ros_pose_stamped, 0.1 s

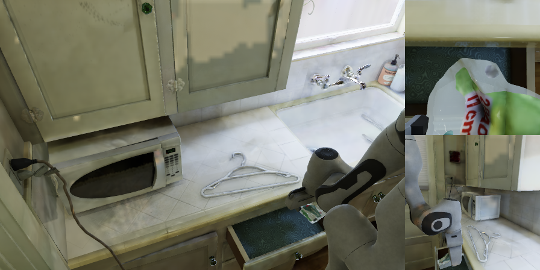R 257 -219 26, -1 1 -100, -32 -95 0, 66. Camera -38 544 1033, 57 -47 -67, -63 -77 0
pose: {position: {x: 0.2571, y: -0.2186, z: 0.0260}, orientation: {x: -0.987, y: 0.160, z: 0.003, w: 0.002}}
gripper: {position: 0.0660}

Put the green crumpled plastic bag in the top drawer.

pose: {position: {x: 0.2611, y: -0.2194, z: -0.0024}, orientation: {x: -0.987, y: 0.159, z: 0.002, w: 0.002}}
gripper: {position: 0.0616}
